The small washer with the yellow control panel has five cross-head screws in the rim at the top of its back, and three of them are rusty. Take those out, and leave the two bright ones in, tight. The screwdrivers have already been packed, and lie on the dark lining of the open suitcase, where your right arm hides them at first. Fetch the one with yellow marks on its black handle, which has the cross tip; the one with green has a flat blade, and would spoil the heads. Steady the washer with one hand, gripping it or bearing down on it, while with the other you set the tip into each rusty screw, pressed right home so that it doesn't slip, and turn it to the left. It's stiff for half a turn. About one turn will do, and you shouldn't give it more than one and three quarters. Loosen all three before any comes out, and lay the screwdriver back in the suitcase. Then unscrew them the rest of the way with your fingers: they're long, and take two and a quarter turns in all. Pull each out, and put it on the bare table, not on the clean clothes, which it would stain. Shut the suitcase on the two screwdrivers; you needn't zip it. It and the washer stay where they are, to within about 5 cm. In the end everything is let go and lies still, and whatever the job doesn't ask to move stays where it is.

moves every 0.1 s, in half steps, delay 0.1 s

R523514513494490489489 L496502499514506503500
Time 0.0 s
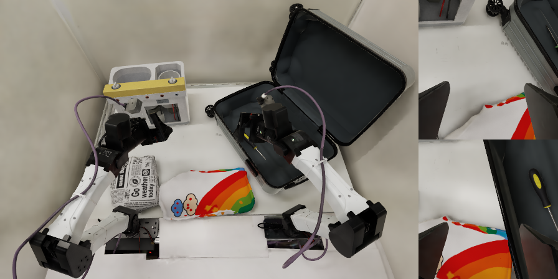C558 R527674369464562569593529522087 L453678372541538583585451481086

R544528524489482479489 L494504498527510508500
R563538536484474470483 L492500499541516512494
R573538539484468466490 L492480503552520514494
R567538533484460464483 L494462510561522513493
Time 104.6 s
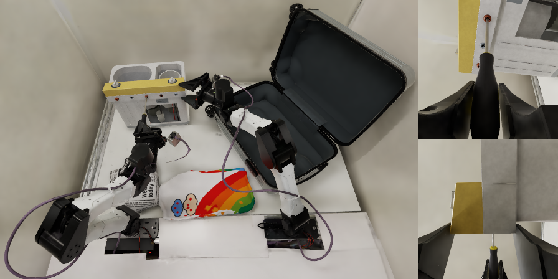C558 R469672423417506555505600498070 L426679386500504600522597496026

L504500506
L503500503
L503500503
L503500503
L503500503
L503500503
L503500503
L503500503
L503500503
L503500503
L503500503
L503500503
L503500503500500485490
L503500503500500468490
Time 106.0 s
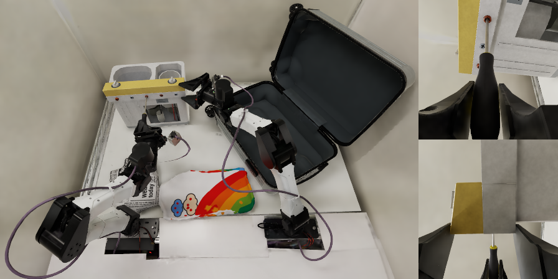C558 R469672423417506555505600498070 L426679386500504600523597496026

L503498503502500451490
L503498503501502442490
L503498503502502441490
L503498503503502439490
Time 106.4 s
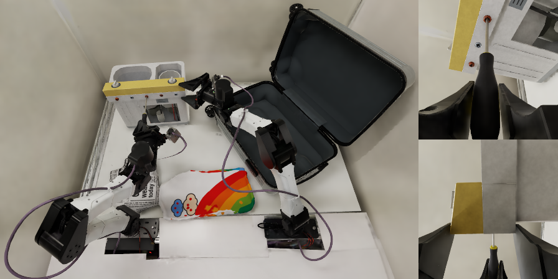C558 R469672423417506555505600498070 L427680386500503600544590497026

L503498503503502437490
L503498503503502432490
L501498503503502432490
L503498503504502431490
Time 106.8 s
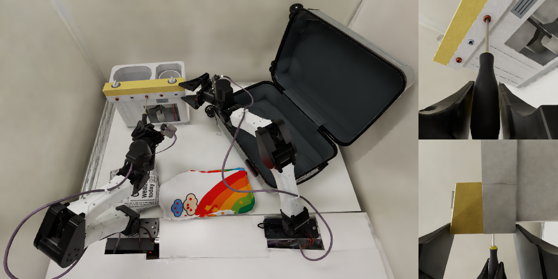C558 R469672423417506555505600498070 L428681386500502600566575499026

L503498503504502431490
L503498503504502431490
L503498503502502430490
L503498503502502430490
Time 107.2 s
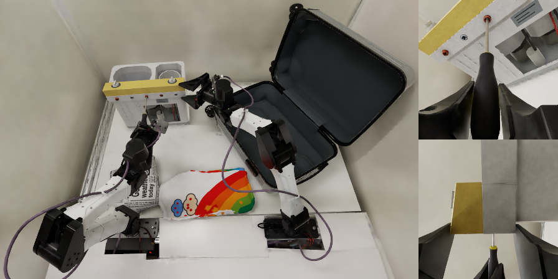C558 R469672423417506555505600498070 L429682386500500600585553500026

L503498503502502430490
L503498503504502431490
L503498503504502431490
L503498503504502431490
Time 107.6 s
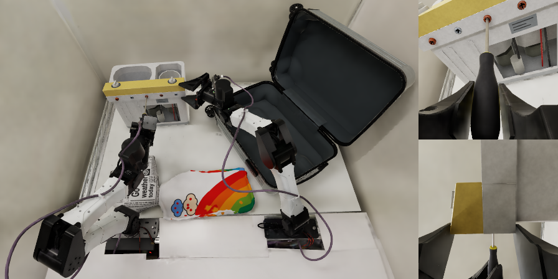C558 R469672423417506555505600498070 L430682386500499600596526500026

L503498503504502431490
L504498501504500431490
L503498503504500413490
L503498503505500401490
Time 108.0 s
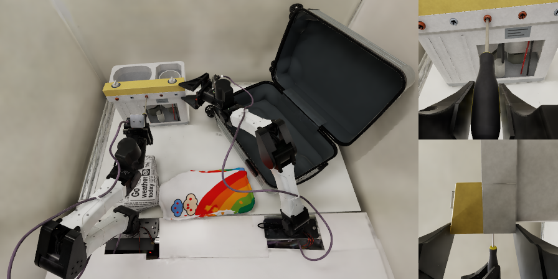C558 R469672423417506555505600498070 L431682386499498600600495501026

L503500503505502388490
L503500503506502382490
L506502502507502378490
L506504502508500376490
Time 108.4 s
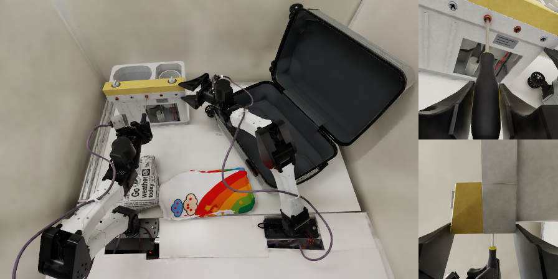C558 R469672423417506556505600498070 L433681386497498600584446502026

L506504500510500377490
L506502500510500377490
L504500500512500376490
L504500500511500375490
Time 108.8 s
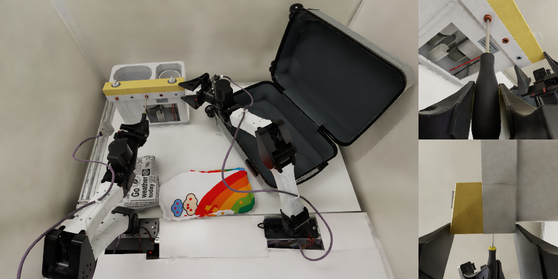C558 R469672423417506556505600498070 L435679386493499600543410502026

L504498500511500375490
L504498500511502375490
L504498501511502373490
L504498501511502373490
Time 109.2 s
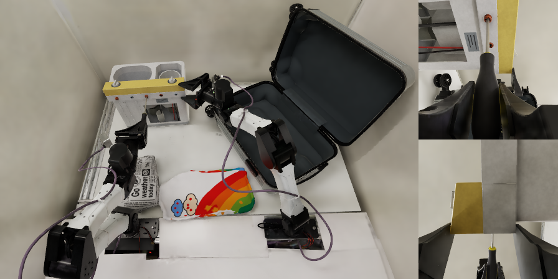C558 R469672423417506556505600498070 L436676386491500600488401499026

L501500481513502406490
L500504461513502439490
R500502496 L530506462509504478490
L558510467505506504490
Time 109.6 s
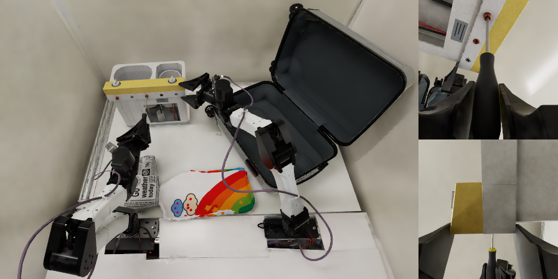C558 R469672423418506556505600497070 L436674384491499600453412495026

L564514480500506515490
L555526487496500522490
L536528495494494526490
L532520495496494526490
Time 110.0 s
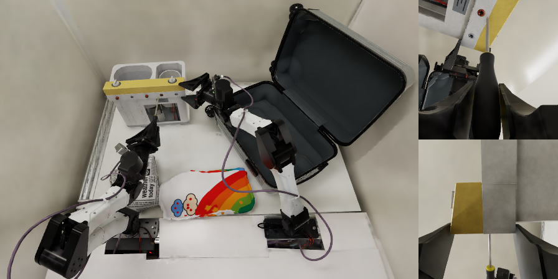C558 R469672423418506556505600497070 L447675382497498600457410497026

L532512495499496523490
L525504497500496522490
L516504498502496518490
L507506498502496561490
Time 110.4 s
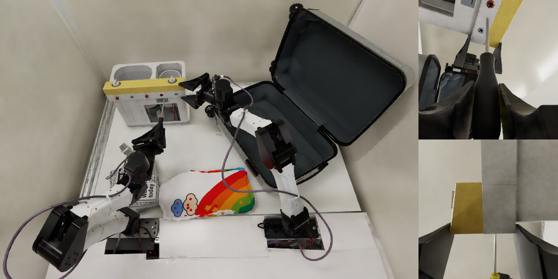C558 R469672423418506556505600497070 L453676381498498600464407498026

L501506498502496604490
L501508498502496643490
L500512496500496663490
L497530497495494676490
